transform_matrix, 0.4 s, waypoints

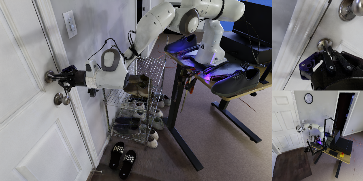R 954 41 161, 87 -50 -3, 41 76 -50, 15. Camera 827 752 570, -29 -73 -62, -93 37 0
matrix: -0.274 0.415 0.868 0.954 -0.419 0.760 -0.496 0.041 -0.866 -0.500 -0.034 0.161; gripper: 0.015

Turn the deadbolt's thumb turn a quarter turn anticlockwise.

matrix: -0.301 0.399 0.866 0.955 -0.407 0.768 -0.495 0.040 -0.862 -0.501 -0.068 0.158
